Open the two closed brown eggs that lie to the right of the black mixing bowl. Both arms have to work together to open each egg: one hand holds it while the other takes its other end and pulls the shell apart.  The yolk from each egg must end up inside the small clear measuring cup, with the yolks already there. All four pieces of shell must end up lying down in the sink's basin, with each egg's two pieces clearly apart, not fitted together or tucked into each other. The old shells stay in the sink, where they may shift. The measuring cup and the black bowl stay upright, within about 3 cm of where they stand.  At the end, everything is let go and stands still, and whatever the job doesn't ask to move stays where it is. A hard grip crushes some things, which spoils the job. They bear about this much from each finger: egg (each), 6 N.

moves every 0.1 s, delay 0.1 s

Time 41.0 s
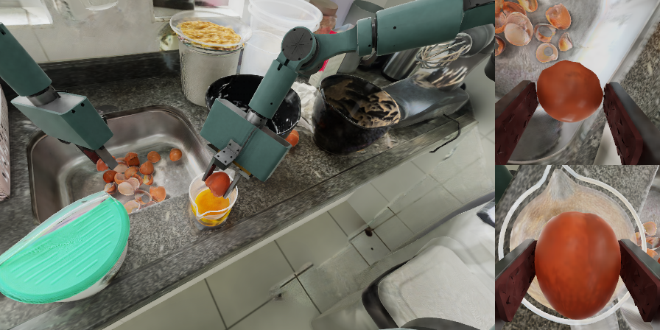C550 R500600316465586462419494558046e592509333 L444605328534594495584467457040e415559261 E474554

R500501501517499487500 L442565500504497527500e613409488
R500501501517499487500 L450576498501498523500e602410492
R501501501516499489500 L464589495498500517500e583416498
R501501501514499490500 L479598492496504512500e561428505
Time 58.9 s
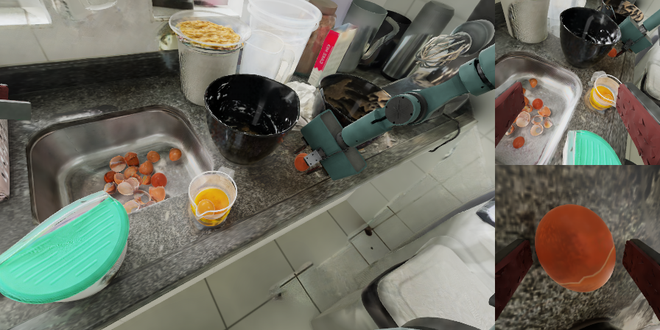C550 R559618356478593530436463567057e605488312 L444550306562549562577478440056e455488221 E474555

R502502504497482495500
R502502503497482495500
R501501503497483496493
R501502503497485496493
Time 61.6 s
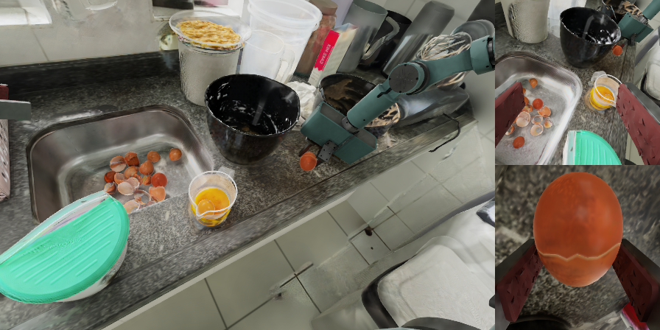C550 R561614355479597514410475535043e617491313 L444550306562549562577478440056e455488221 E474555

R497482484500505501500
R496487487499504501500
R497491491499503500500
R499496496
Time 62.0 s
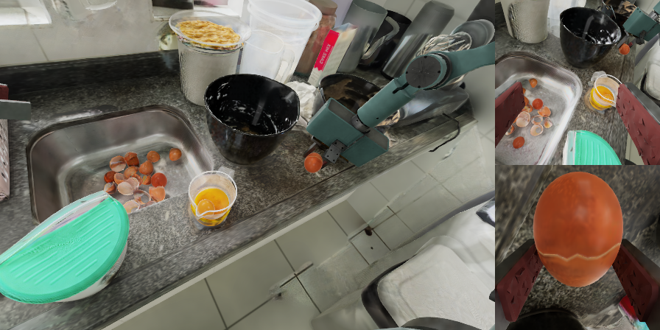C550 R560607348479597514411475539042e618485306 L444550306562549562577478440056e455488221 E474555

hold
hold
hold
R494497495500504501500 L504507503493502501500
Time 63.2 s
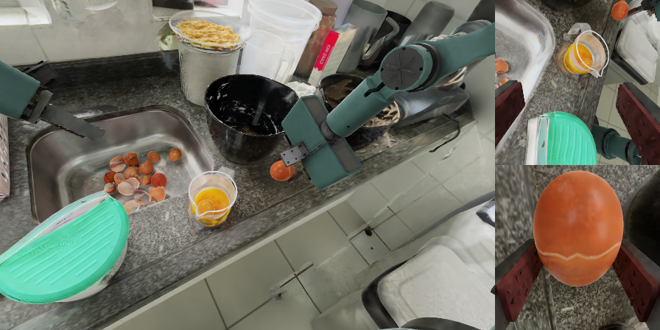C550 R535597329482596519459475588042e587473285 L457568313570570513565444448056e438499240 E474554

R458486476502528505500 L549527504493509482500
R459489479505525505500 L552525503495508480500
R459491482508523505500 L551523502496507480500
R464496486510519505500 L544520501498505485500e504539517
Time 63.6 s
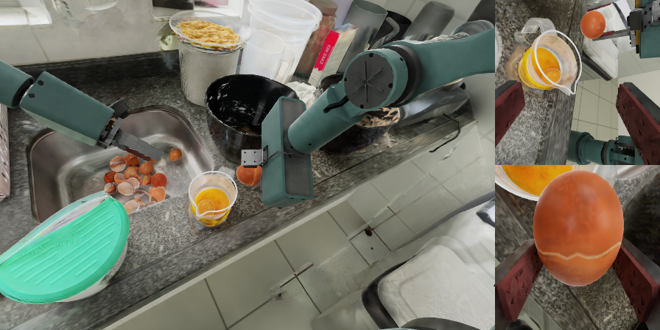C550 R517592319484594531501469595042e567473260 L477579315587550496541425448056e432513252 E474554

R468499489512515505500 L538517500499504490500e510532511
R477500493510510504500 L527512499499502495500
R483500496508506502500 L517508499
R492500498504504501500 L508503499
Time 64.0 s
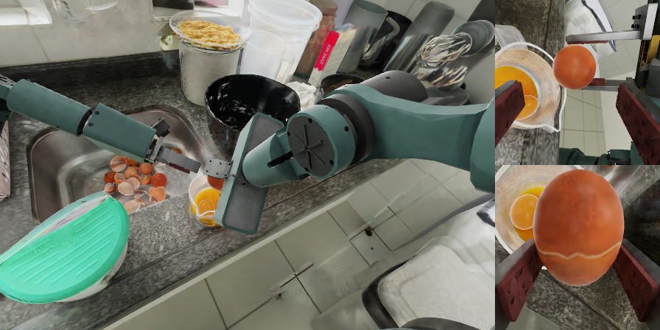C550 R505591315485587547522457587042e553481238 L491584315592538492528420447056e433524256 E474554

R498500499 L502501499
hold
hold
hold
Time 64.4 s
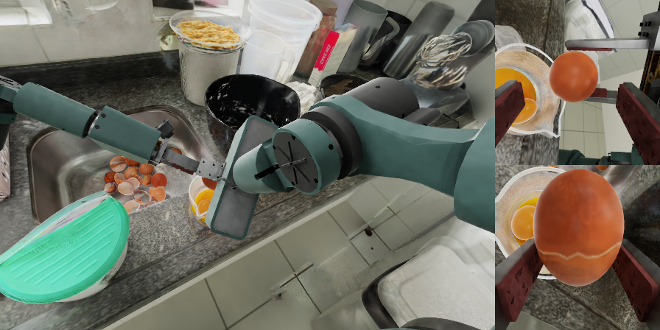C550 R504591314486586549524455586042e551484234 L492585315592538492528420447056e434524256 E474554

L502501500500501501495
L505502499500501501495
L507503498
L508503498500500502500
L510504499
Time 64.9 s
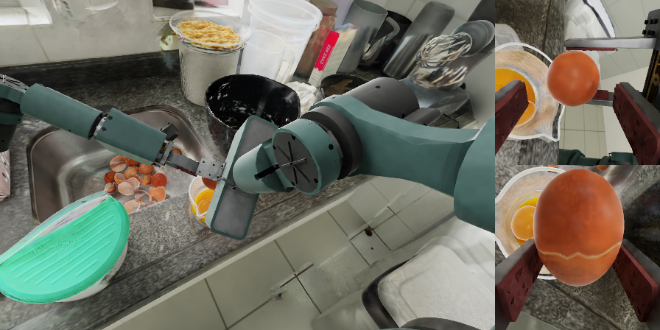C550 R504591314486586549524455586042e551484234 L493586315592539491529420447052e435525256 E474554

L511504499
L510504499
L509504499
L507503499
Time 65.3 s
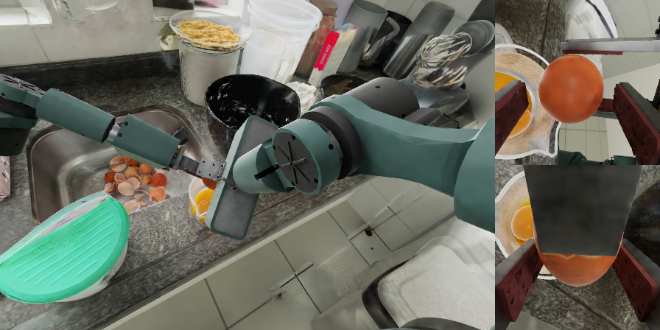C550 R504591314486586549524455586042e551484234 L498587314591540491530421447051e438525256 E474554

L505503499
L502501500e496499501
Le495499501
hold
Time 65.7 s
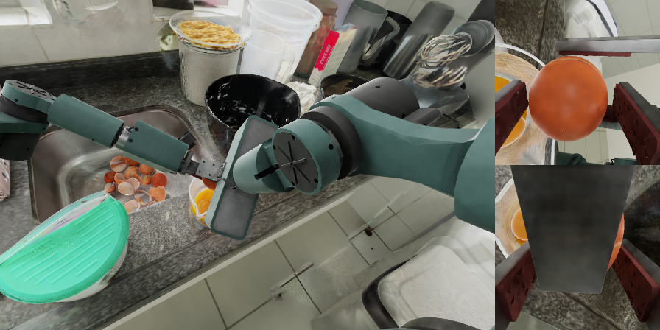C550 R504591314486586549524455586042e551484234 L501589314591540491530421447051e439526256 E474554

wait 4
L499500501
L497500501
L497500500
hold
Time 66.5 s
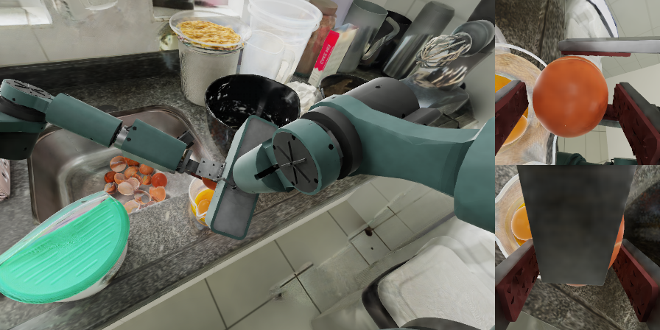C550 R504591314486586549524455586042e551484234 L500589314591540491530421447051e438525256 E474554

hold
hold
L500500500501500500489
L500500500500500500489
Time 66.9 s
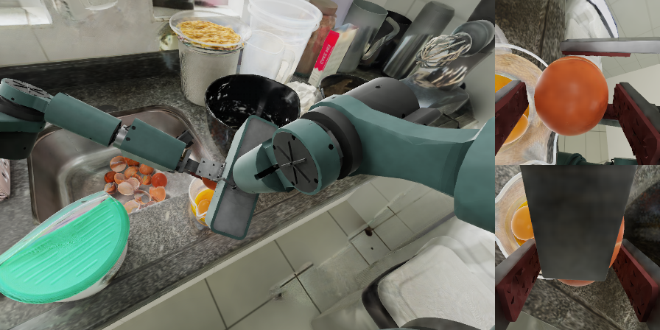C550 R504591314486586549524455586042e551484234 L500589314591540491530421447048e438525256 E474554

hold
hold
hold
hold
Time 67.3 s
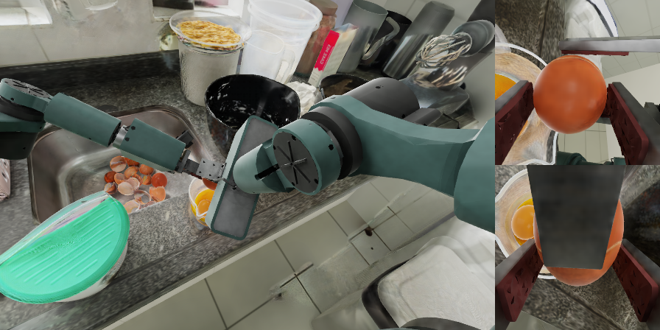C550 R504591314486586549524455586042e551484234 L500588314591540491530421447043e438525256 E474554

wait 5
L499500500
L498499500
L498499501
L498499501
L498499500
L498499500
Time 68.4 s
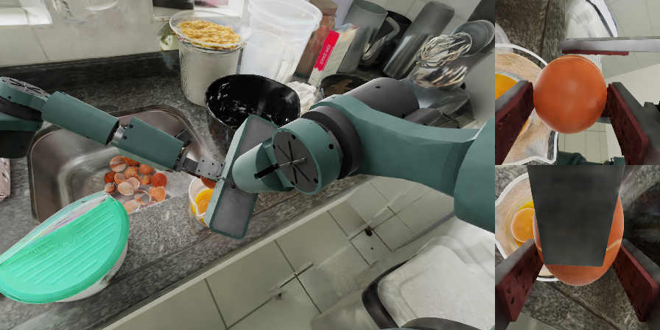C550 R503591315485586549524455586042e551484234 L499588314591540491530421447043e437525256 E474554

L497500500
L497500500e493498501
L497499500e493498501
L497498501
L496498501
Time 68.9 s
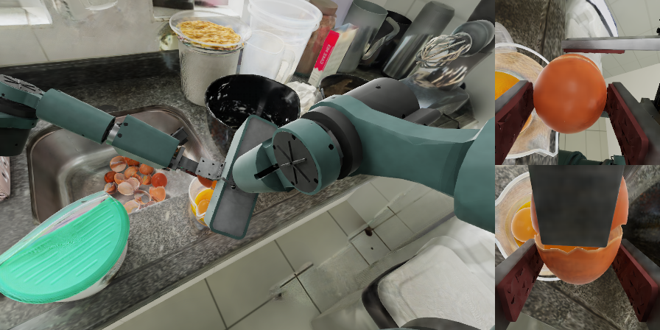C550 R503591314485586549524455586042e551484234 L497587314591540491530421447043e435524256 E474554

L494497500
L493497500
L494498501
L495498501
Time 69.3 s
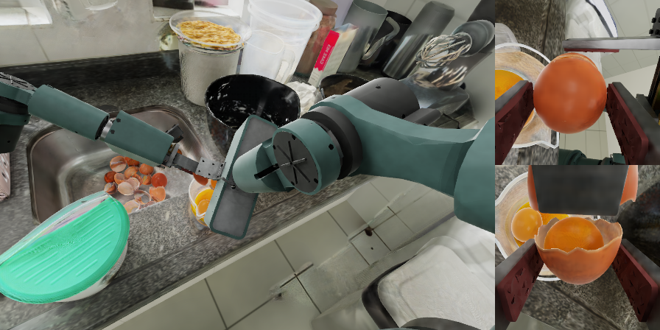C550 R503591314485586549524455586042e551484234 L496586314591540491530421447043e434524256 E474554

L498499500
hold
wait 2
R499501500495498497500 L494498501
R499502500489496495500 L488495501
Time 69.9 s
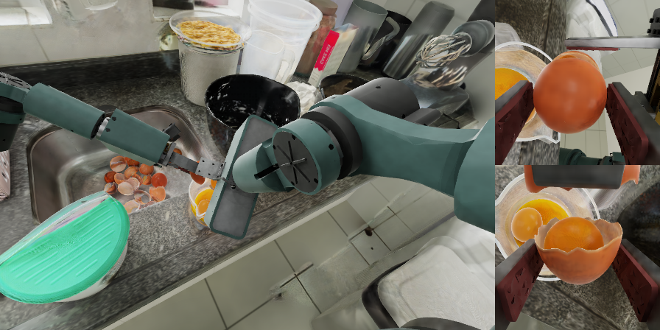C550 R504591314486587548523456587042e551484236 L494586315591540491530421447043e434523256 E474554

R499502501483495493500 L480495502499497504500
R499503500478495491500 L474497503499495508500
R499506500479495492500 L469500504498492514500
R500508500480495492500 L467503504496488519500
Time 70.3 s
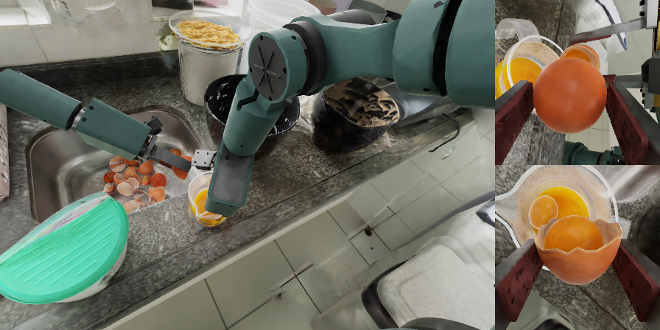C550 R503592314494597523513477597042e550481253 L485584315588548495539423450043e434518254 E474554

R500509500484496492500 L465505505496487523500
R500510500488497493500 L465509505496487524500
R500510499492498491500 L465518505496491523500
R500508500494499489500 L466526504495496523500
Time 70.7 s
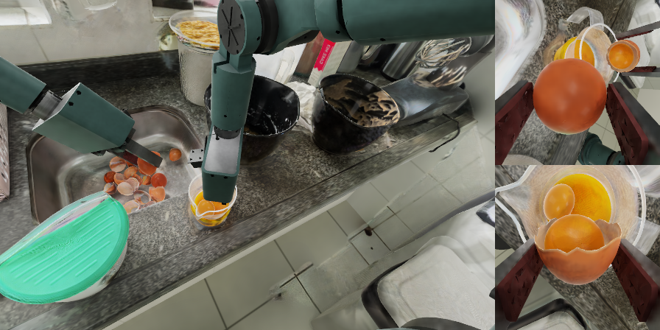C550 R503596314505600502506498600042e545486269 L469588317568573506571438466043e441512248 E474554

R501504499496499484500 L467538505494502521500
R501501500497500481500 L467547505493506519500
R500501499498500480500 L466553504492508518500
R501501500498500479500 L466555504492510518500
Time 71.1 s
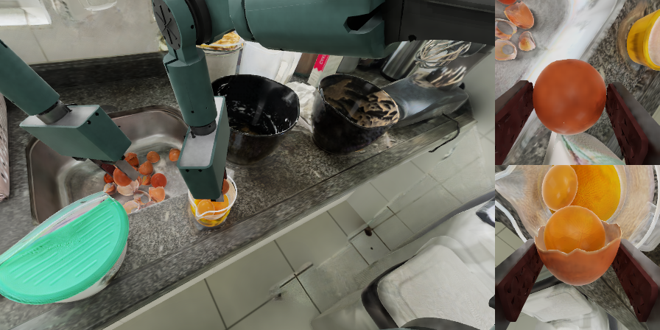C550 R503597314525597497506502600042e536495274 L457602320544590499585458468043e442519252 E474554

R500500499498499480500 L470557504495510517500
R500500499498499482500 L474559503499510516500
R500501499498500487500 L480560503504511514500e511540502
R500501500499500491500 L484560504507511513500e525530496
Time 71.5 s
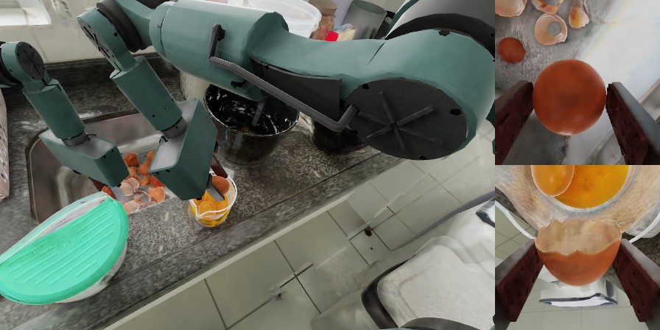C550 R504596314552585495506503600042e526512282 L444625322519598488588478457043e433540259 E474554

R500501500500500496500 L492554502507509510500
L494549502507508508500
L497538501505505505500
L499529499503503502500
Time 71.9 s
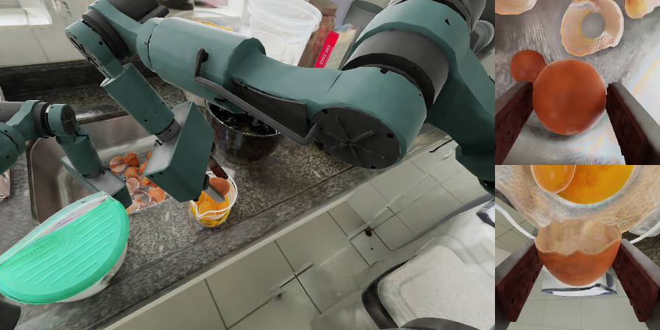C550 R504597314558581494507503600042e524519285 L438647324502600498583497444043e442550257 E474554

L499519500
L500513499
L501506500
hold
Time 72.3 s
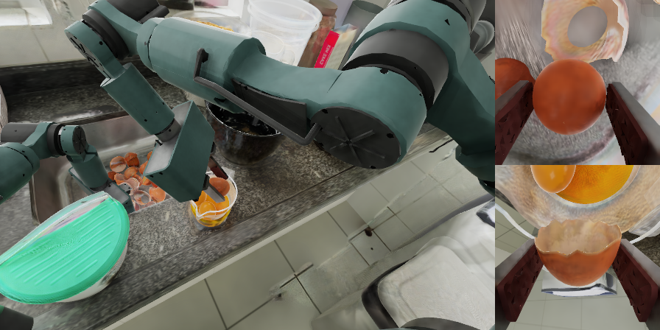C550 R504597314559581494507503600042e524519285 L439657324500600500581500442043e443555257 E474554

hold
hold
hold
R500494500 L500500499499500500513
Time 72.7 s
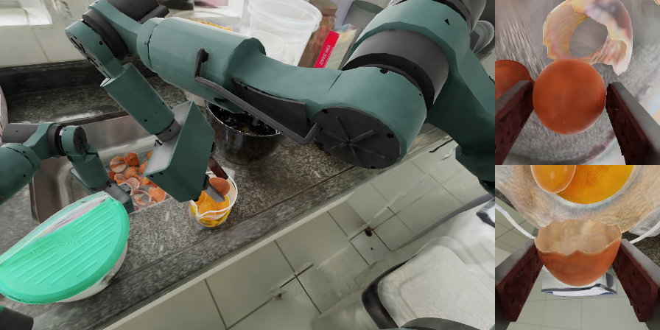C550 R504597314559581494507503600042e524519285 L439657324500600501581500442043e443555257 E474554

R500487500 L500500500500500500513
R498483502501501500500 L499500500500500500506
R497482503502502501500
R492487506506507504500 L500491500
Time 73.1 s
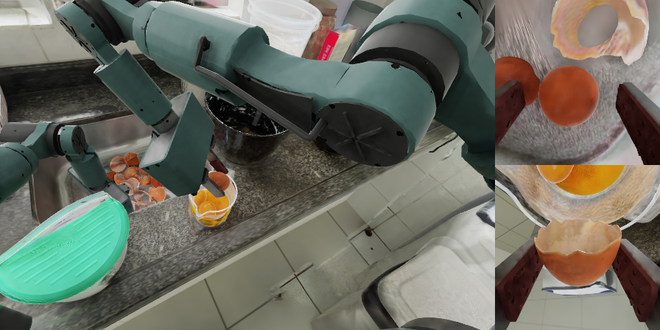C550 R503592314558581494507502600042e525518285 L438657324500600500581501442055e442555257 E474554

R488492509510511505500 L500483500
R483499512514514507500 L498471501500500497500
R479504515517517509500 L499463501499501494500
R478506516517518510500 L497455503498502488500
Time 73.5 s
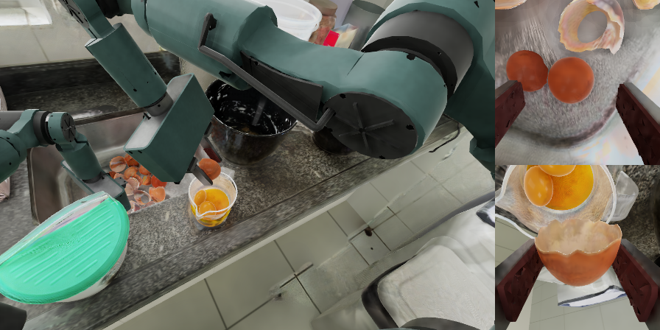C550 R498589319550587499527486595042e525516285 L438648324503600500581497441056e442549257 E474554

R477508516517518510500 L495452502498503483500
R478514516516518510500 L491449502498503478500
R478520515514519510500 L493447502497504474500
R479531514510520510500 L492445499500502476500e462487502
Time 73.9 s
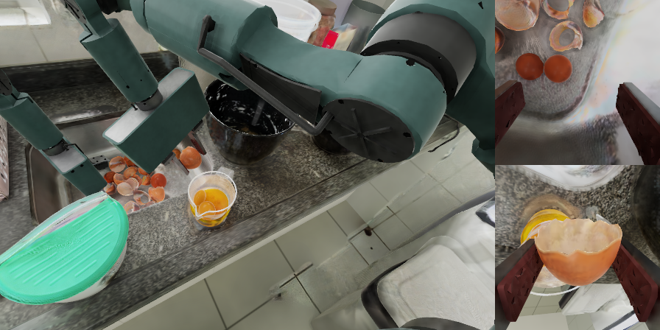C550 R489592325538592508552471580042e525516284 L437631323525597495575477438056e433539259 E474554

R480540514507520511500 L492445495502500479500e481478497
R483548514505519512500 L497442493506498483500
R485553514504519511500 L498440491509496486500
R489556514504518510500 L498440490510494488500
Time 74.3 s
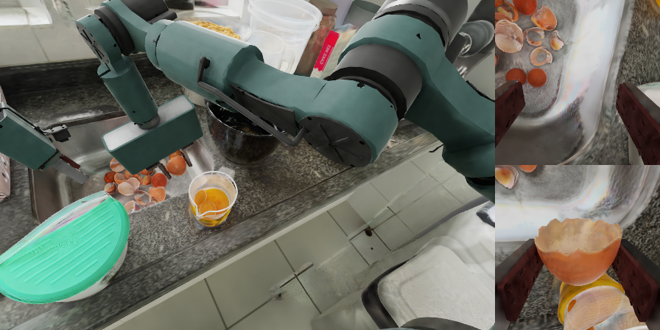C550 R480608331525596510578474557042e524523288 L434608322554584498563457436056e422530258 E474554

R493557515505515509500 L499444489510495488500
R496556515506514507500 L502448489510494490500e520470484
R497555515506513506500 L503451489510493492500e526475483
R499549513505510505500 L505460491510494495500
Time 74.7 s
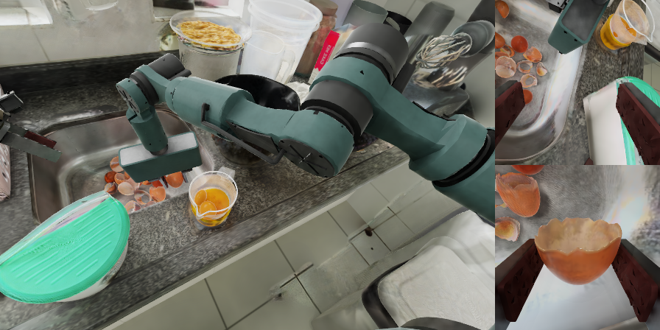C550 R476632338515598513593482533042e523532293 L434584316568572514561456434056e428512251 E474554

R500544511504508504500 L505468493509495496500
R501534508503505502500 L503483496505497498500
R502526505501502501500 L501495499
R501517503
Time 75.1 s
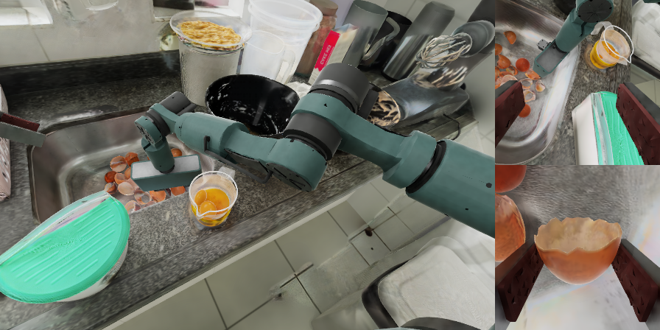C550 R476652343510598517597486520042e523545296 L436571313570565527563460434056e436505245 E474554

R501511503
R501505501
hold
hold
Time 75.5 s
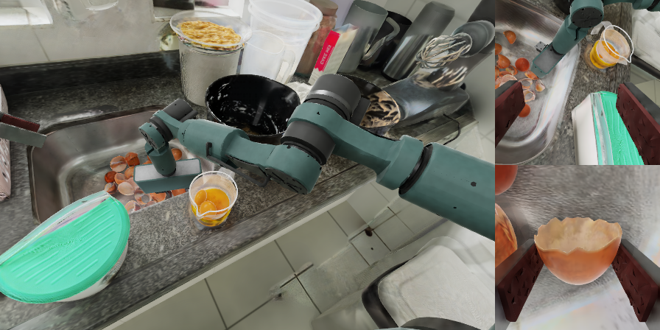C550 R476655343510598517597487519042e524548298 L436572313570565527563460434056e436505245 E474554

hold
hold
R500500500500500500516
R500500500500500500516
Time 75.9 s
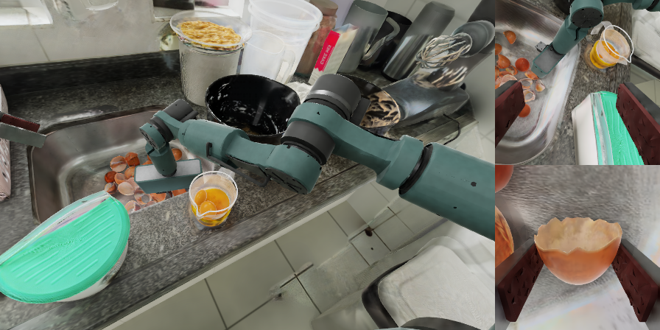C550 R476656343510598517597487519047e524548298 L436572313570565527563460434056e436505245 E474554

R500500500500500500505
hold
hold
hold
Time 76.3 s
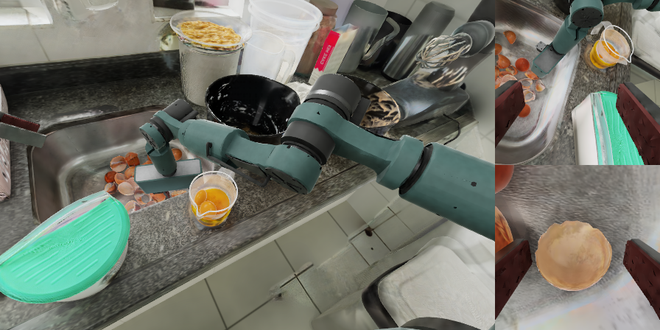C550 R476656344510598517597487519058e524548298 L436572313570565527563460434056e436505245 E474554

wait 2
R499491498
R498482497
R496470495500502500500
R496461494499503501500
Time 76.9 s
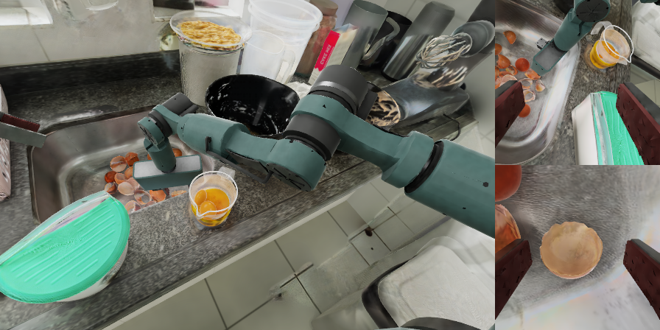C550 R476650343510598518597486519058e523543296 L436572313570565527563460434056e436505245 E474554

R496451493498504502500
R496445493497505501500
R495441494498502501500
R495439494
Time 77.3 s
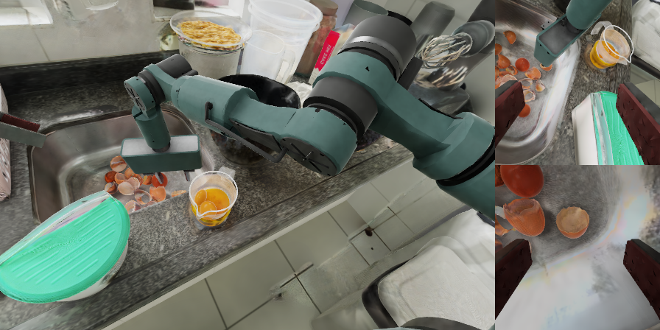C550 R474629340510599514598488514058e523530292 L436572313570565527563460434056e436505245 E474555

R496443494502498499500
R496447496503496499500
R497460497503496499500
R497471498502497499500
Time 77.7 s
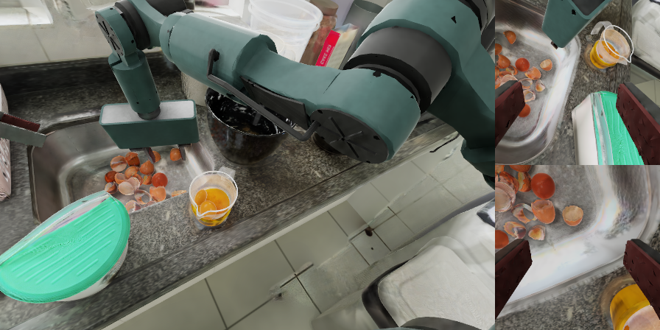C550 R473606338510598517598487517058e525519286 L436572313570565527563460434056e436505245 E474555

R499486498
R500498499
hold
hold
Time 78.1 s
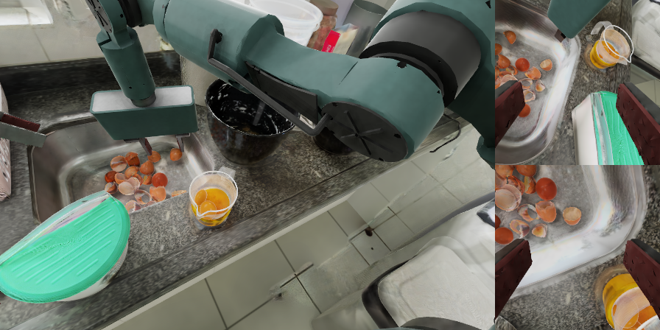C550 R473600337510598518597486518058e525516285 L436572313570565527563460434056e436505245 E474555

hold
hold
hold
hold
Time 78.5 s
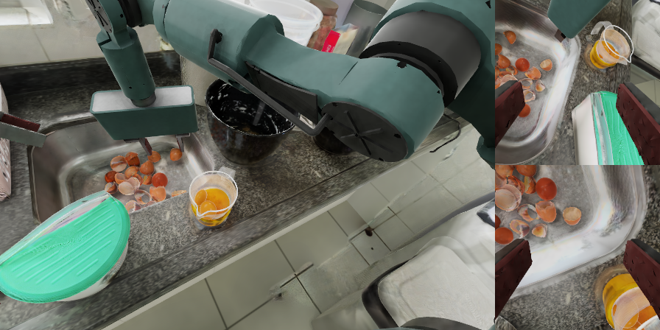C550 R473600337510598518597486518058e525516285 L436572313570565527563460434056e436505245 E474555

hold
hold
hold
hold
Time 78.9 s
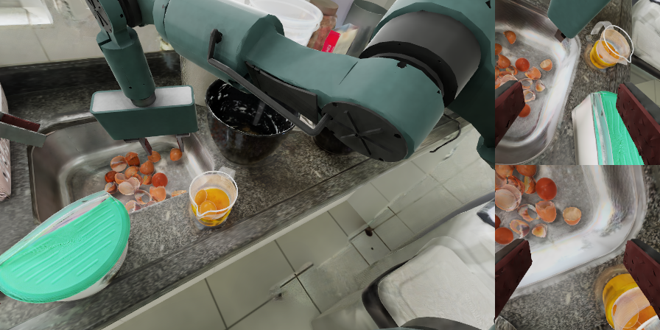C550 R473600337510598518597486518058e525516285 L436572313570565527563460434056e436505245 E474555

hold
hold
hold
hold
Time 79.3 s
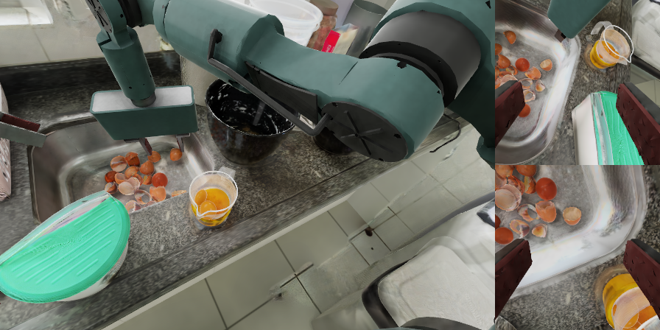C550 R473600337510598518597486518058e525516285 L436572313570565527563460434056e436505245 E474555

done
